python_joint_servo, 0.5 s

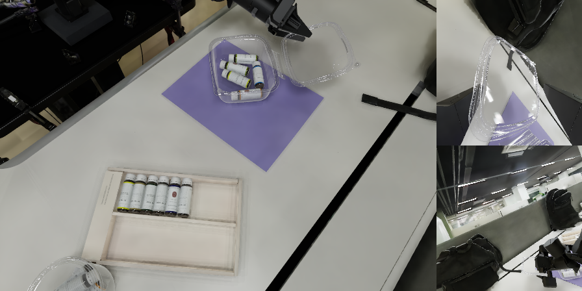R joints 37 140 81 41 25 -42, 533 314 91, 94 19 -28, 34 -59 73, 85. Camera 730 -216 544, -30 33 -89, 74 67 0
arm.servo_j([0.652, 2.444, 1.419, 0.709, 0.435, -0.726])
arm.gripper.move(0.085)

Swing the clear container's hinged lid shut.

arm.servo_j([0.638, 2.450, 1.271, 1.067, 0.435, -0.471])
arm.gripper.move(0.086)
